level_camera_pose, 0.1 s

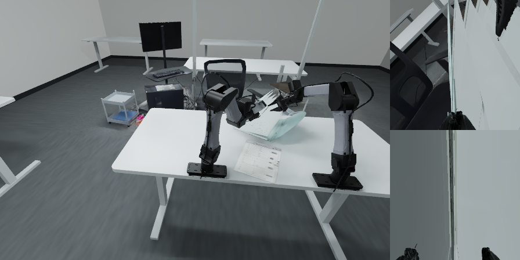R 506 568 1129, -63 63 45, 50 77 -39, 33. L 364 515 1028, 59 7 80, 60 63 -49, 2. Camera 715, 0 55 83, 100 0 0
R626642532437563545550577461033 L591629507559507580560563451002

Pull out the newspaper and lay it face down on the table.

R622647536438563546549578461033 L591629507559507580560563451000
